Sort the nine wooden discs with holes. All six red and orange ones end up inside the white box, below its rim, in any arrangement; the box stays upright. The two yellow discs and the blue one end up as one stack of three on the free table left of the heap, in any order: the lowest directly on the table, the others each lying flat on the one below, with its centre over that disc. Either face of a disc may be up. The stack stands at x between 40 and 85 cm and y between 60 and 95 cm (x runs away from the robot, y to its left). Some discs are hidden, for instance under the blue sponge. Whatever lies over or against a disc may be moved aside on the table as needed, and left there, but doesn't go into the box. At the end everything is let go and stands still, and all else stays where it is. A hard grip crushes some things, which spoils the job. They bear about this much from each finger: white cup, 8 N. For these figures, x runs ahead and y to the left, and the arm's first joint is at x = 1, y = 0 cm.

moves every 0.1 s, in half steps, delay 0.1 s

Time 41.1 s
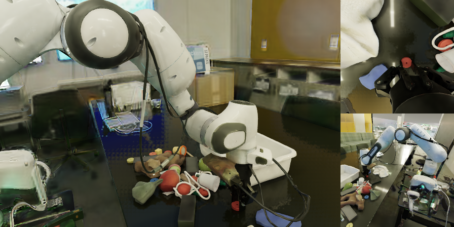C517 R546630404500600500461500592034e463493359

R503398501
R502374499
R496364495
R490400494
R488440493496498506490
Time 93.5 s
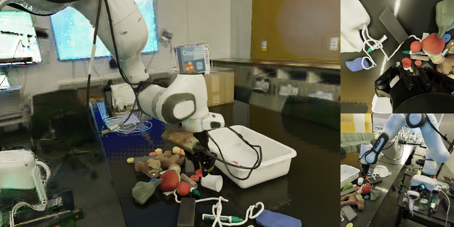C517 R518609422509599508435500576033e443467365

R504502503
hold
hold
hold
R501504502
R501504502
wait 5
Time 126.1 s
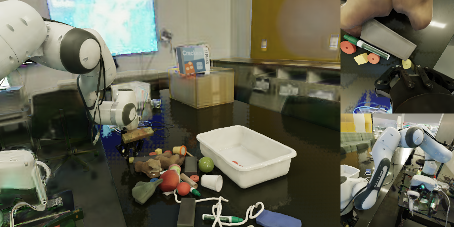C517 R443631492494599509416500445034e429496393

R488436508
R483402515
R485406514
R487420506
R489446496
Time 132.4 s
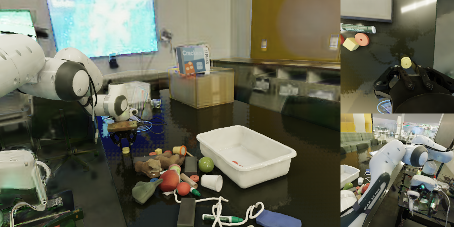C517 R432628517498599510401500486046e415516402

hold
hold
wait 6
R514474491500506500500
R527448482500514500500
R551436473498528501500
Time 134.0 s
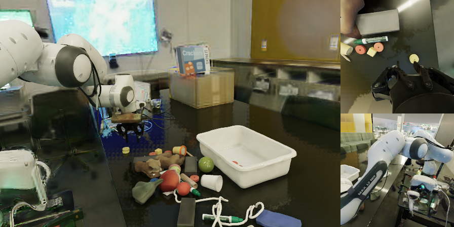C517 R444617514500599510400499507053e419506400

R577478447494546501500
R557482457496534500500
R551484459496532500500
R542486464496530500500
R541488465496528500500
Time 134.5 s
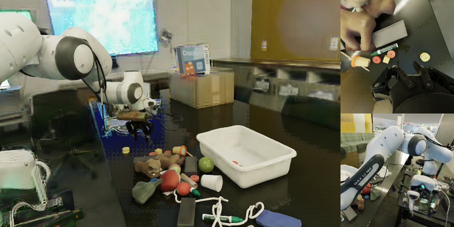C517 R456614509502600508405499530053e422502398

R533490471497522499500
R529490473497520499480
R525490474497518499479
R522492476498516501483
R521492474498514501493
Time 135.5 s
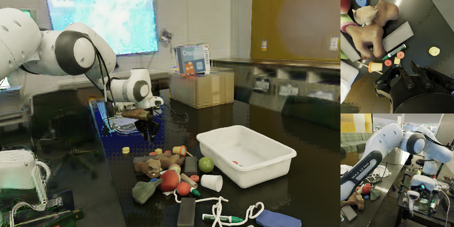C517 R466611505504600507413500549032e424500397

R505496482496506502500
R504496485
R503496488
R503496488
R502496490
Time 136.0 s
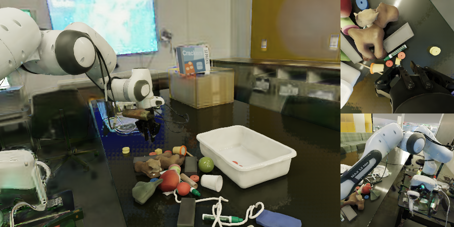C517 R466611504503600506414500551032e424500397

R500498491
R499498494
R498500496
hold
hold
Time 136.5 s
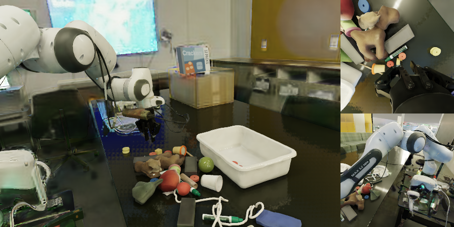C517 R466611502503600505414500552032e424499396

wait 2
R503516505
R505532511
R506560513
R507580514
R510580520
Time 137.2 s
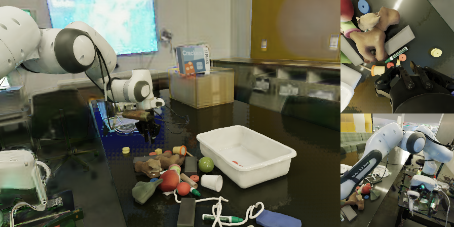C517 R466614501503600504414500552032e425500396

R510576524505498497500
R511566528507498496500
R512548530507498496500
R511538528507498496500
R511532528507498496500
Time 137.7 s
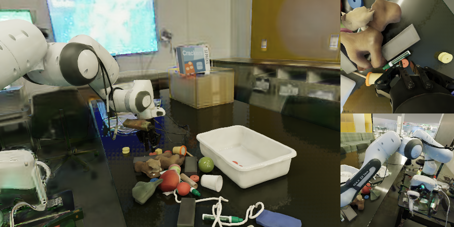C517 R466624500502600503414500552032e425507398

R510526524507498496500
R509524522507498496500
R508520521507498496500
R507518519507498496500
R507516519507498496500
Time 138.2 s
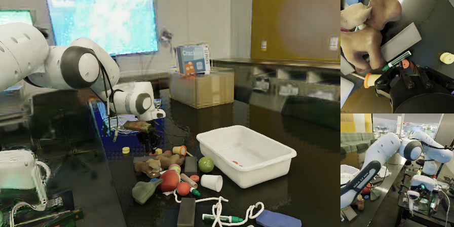C517 R466626500502600503414500552032e425509398

R507516519507498496500
R510518515507498496510
R511518514505498497510
R512518512505498497508
R514518511505498497500
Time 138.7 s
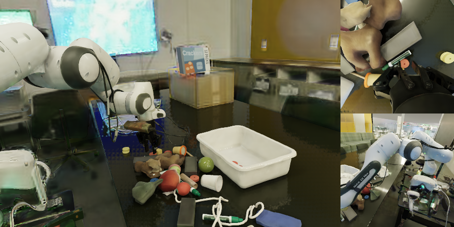C517 R466626501502600504414500552043e425509398

R512518512505498497500
R511520513505498497500
R509526514505498497500
R510532515505498497500
R510534515505498497500
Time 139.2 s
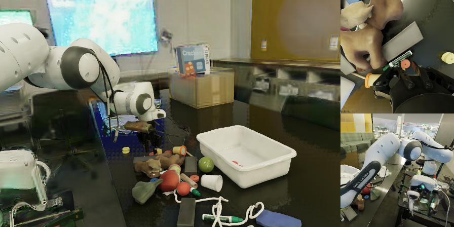C517 R467626500503600503415501552043e425509398

R511530519507498496500
R511528519507498496500
R511528519507498496500
R510528520507498496500
R510528520507498496500
R510528520507498496500
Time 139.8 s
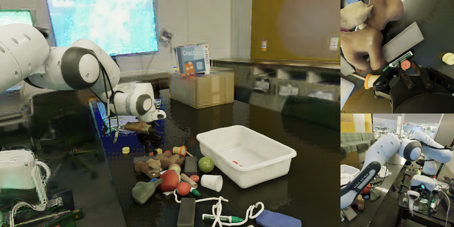C517 R467627500503600503415501552043e425510398

R510528515505498497500
R507528510
R506528504
R504528498
R503524492
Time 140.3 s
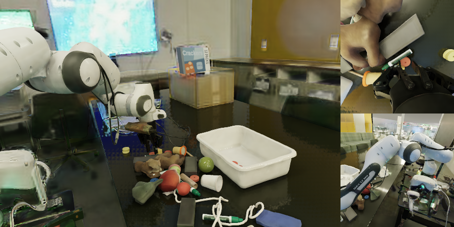C517 R468627504504600507414500552043e425512398

R501522488
R503506496
R503494501
R503494501
R503494501
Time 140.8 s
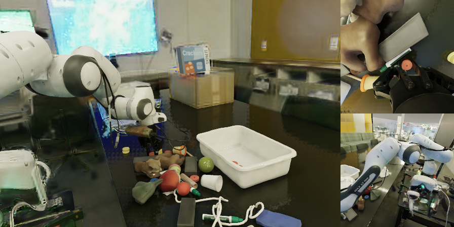C517 R468631502504600506414500552043e425515398

R503494501
R503494501
R501494502
R501494502
R498494501
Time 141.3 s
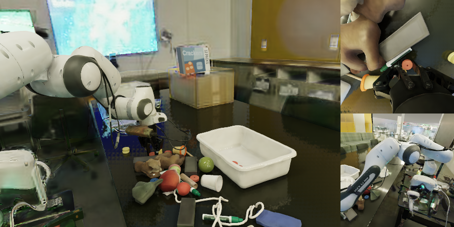C517 R468631502504600506414500551043e425515398

R498494501
R498494501
R498494501500500500460
R498496501500500500460
R497496499500500500461
R497498499500500500467
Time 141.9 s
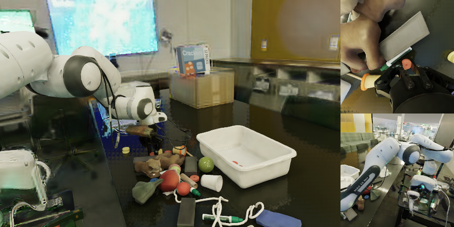C517 R468631503504600506414500551034e425515398

R496498497500500500467
R496498497500500500467
R496498497
R496498497
R496498497
hold
R498484496
R498470496
R497432495
R496400493
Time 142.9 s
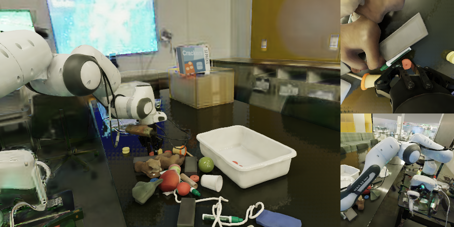C517 R468629503504600506414500551034e425512398

R495378489
R491370482
R491406478
R490446474495500503490
R492480475493500504490
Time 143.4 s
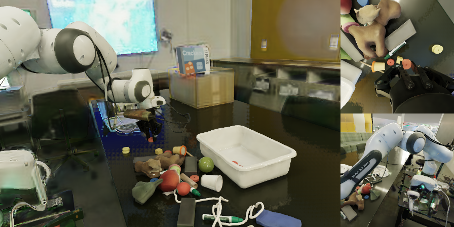C517 R468610504505599509414500551034e425499396

R494500478495500503490
R497504484
R498502487
R501496493
R502492495
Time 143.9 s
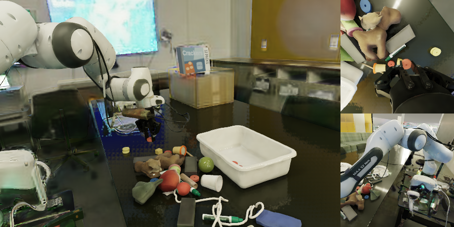C517 R467610501504600507414500551034e424496395

R501492497
R499496498
R500498500
R498502501
hold
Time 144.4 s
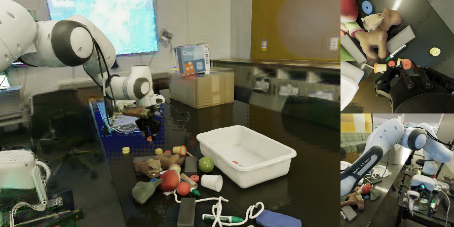C517 R467609501504600506414500551034e424494395

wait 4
R500464500
R498426496
R521392479502506499490
R541372460506512499490
R561396442508518498490
R570428428511522499490
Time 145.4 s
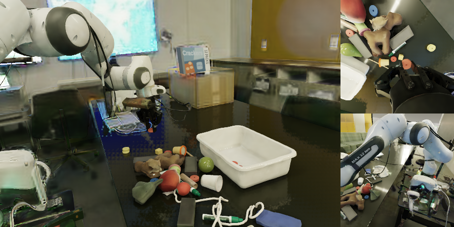C517 R471595500505600508415500553034e425487392

R571460427513524498490
R551484449511520499490
R551494453513520498490
R555494458514522497490
R567492454517524498490
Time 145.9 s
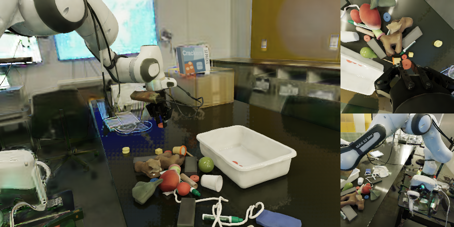C517 R484588489507599512421498561034e428476384

R555490462515522499490
R560488459517522498490
R563486460517522498490
R572486456519524498490
R559488465514520497490
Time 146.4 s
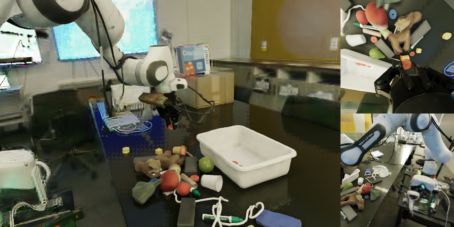C517 R496587481509598518428494569034e432473380

R563488460517520498490
R566488461517520498490
R575486457519520498490
R560488464515516499490
R562488463517518498490
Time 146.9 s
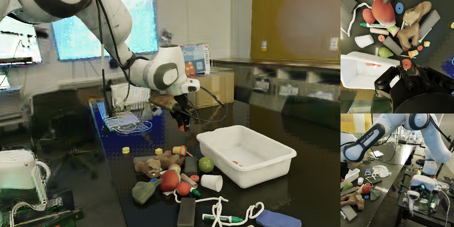C517 R509586472512596524436489576034e435471375

R565486464518518500490
R574486460520520499490
R560488468517516498490
R565488464517518498490
R567488463518518500490
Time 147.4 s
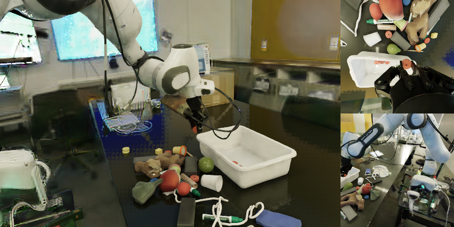C517 R521585464514594530444483581034e440470371

R574486460520520499490
R562488468517516498490
R569494469517518498490
R575502470518518500490
R585508470520520499490
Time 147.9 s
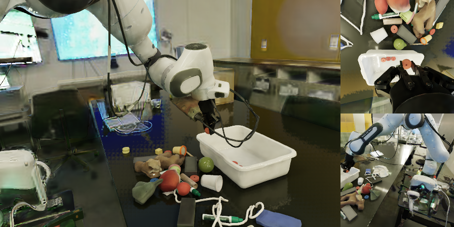C517 R532584456516592535453476585034e445470366

R573512480517516498490
R576534496515516499490
R578554513515514499490
R586570525517516498490
R575562526514512497490
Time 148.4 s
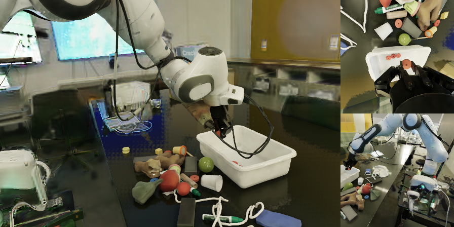C517 R542587451517590540460469587034e450474362

R572570534513510496490
R566576544511510495490
R566584553511508495490
R557570548509508496490
R554576552508508494490
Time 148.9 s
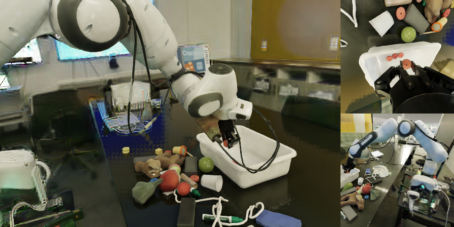C517 R549599454518589543463466587034e457487365

R551578555506506495490
R548580557506506495490
R543576552505506496490
R540570545503506496490
R536558538501506497490
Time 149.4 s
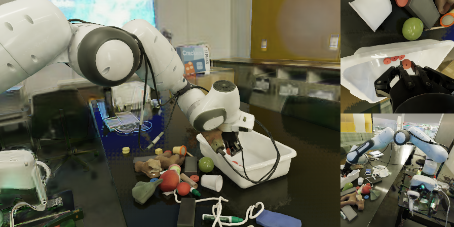C517 R554611461519587545463464586034e460502369

R535548534501506497490
R530540530500506496490
R527534527500506496490
R522532523500506496490
R521530521499506498490
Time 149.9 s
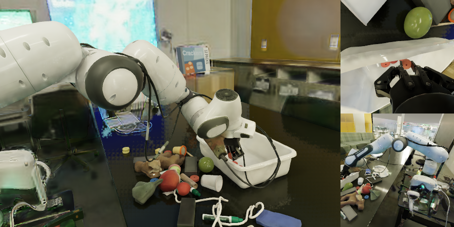C517 R557617464519587546463463585034e460514371

R520530519499506498490
R520528517498506496490
R517524516498506496490
R513520514498506496519
R511516513498506496519
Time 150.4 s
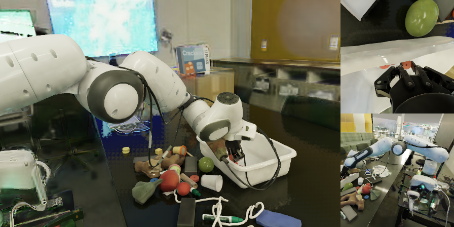C517 R558620466519587546464463586034e459520372

R509512509498506496519
R508512507498506496512
R507510505
R508508507
R508502507
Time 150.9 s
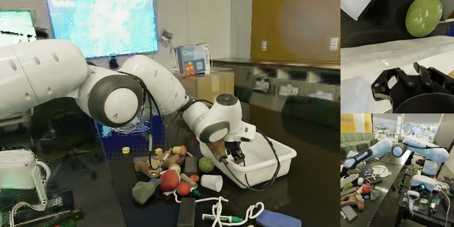C517 R558622467520587545465464586053e458523373

R509496505
R508494503
R506494499
R504496498
hold
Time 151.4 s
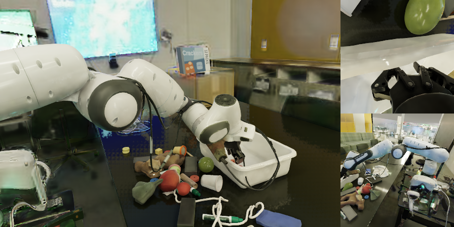C517 R559622468522587544465464587053e458526373

hold
R498502496
R498502496
R498502496
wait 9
R498496501
R490464485
R483432466
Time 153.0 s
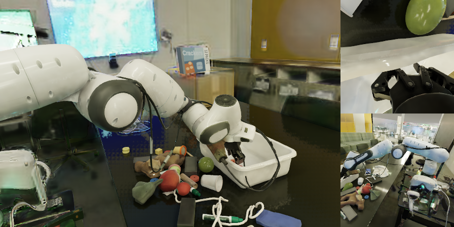C517 R559623467522587544466464587053e458524373

R474392446500498500481
R464364431500496500481
R448350416496494502485
R448388430496496502495
R440392422496496500500
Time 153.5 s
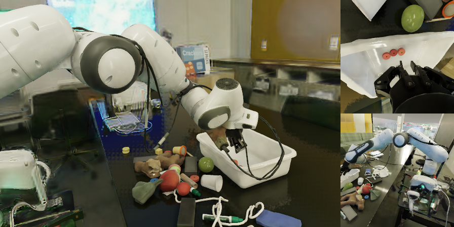C517 R558605461522587545465464586034e459502369

R427406422489488496500
R417408416484478494500
R414438428477468494500
R416470441471462492500
R420506454470458493500
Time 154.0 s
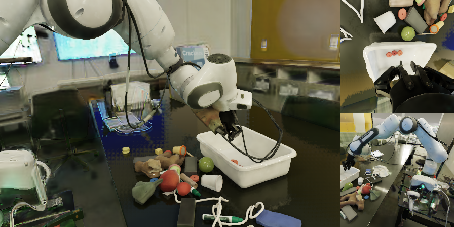C517 R547589451518589541454471584034e454479363

R429530468467456492500
R437540475470454493500
R445540482470454493500
R448538485471452494500
R451536486471452496500
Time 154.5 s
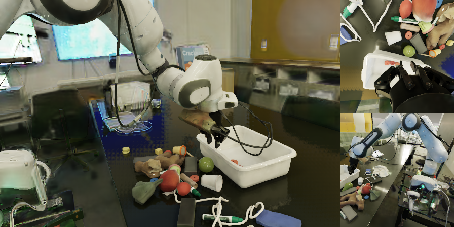C517 R533596447511596527431487571034e450474364

R454536489472452498500
R455538491474450497500
R461540492477452498500
R467538496479458499500
R476536496482464500500
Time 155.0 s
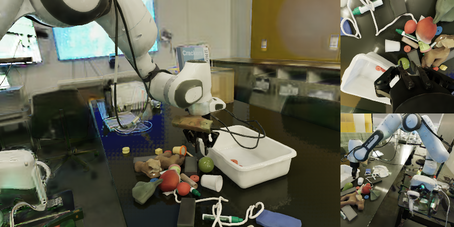C517 R521602446504599514413497549034e448475367

R487530500487472500500
R496526502491478500500
R504522505493482499500
R507522505493484499500
R508520507495486498500
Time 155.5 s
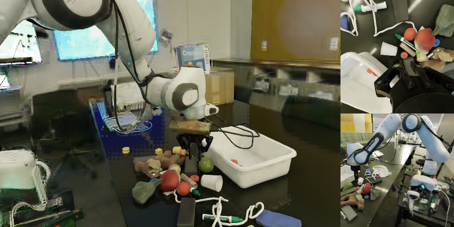C517 R515607444501600506406499535034e447476369

R507520510496488500500
R508520512496488500500
R512516512497490499500
R515510513497492499500
R517508512
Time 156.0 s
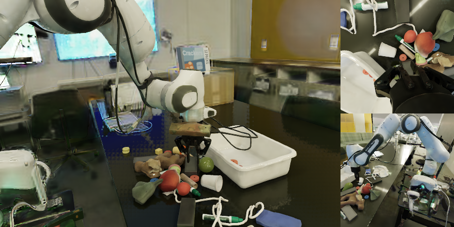C517 R514610444500600504404499529034e447477370

R517504512
R518504514
R517504512
R516504510
R512506507
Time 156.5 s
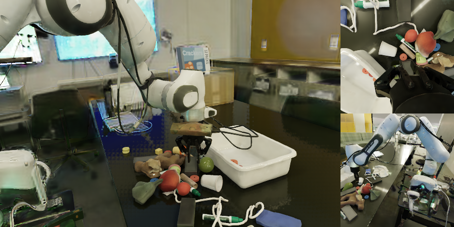C517 R515610445500600503404499527034e448479371

R506504504
hold
hold
hold
R497496499
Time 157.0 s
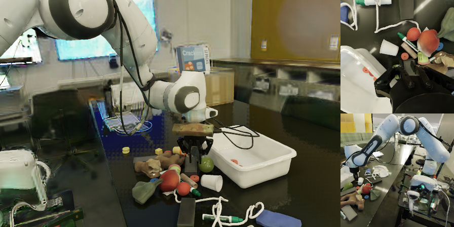C517 R516611445501600503404500526034e448480372

R497496499
R497496499
R497496499
R497496499
R497496499
R497496499
R504512507498498501500
R507528514494494501500
R510556515494494501500
R510578515496494500500
R511582513
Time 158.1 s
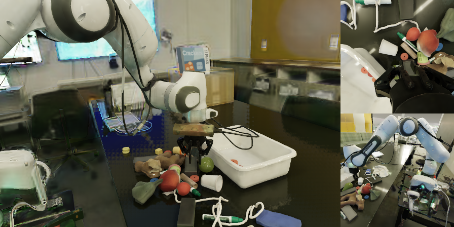C517 R515613446499600501403499525034e448483373

R512578507
R514566506
R517546507
R515536508502500495500
R513530509504500494500
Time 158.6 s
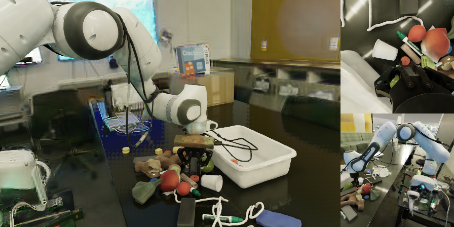C517 R515624446497600499403497524034e450490375

R513526509503500492500
R511524508503500492500
R510520506504500494500
R508516507504500494500
R510514506504500494500
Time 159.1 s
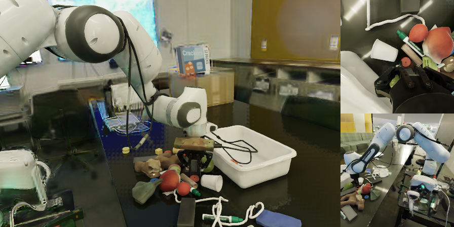C517 R515626445497600499403497524034e451492376

R510514506504500494500
R507514505504500494509
R505514506504500494509
R502514504502500495506
R496510502
R496508500
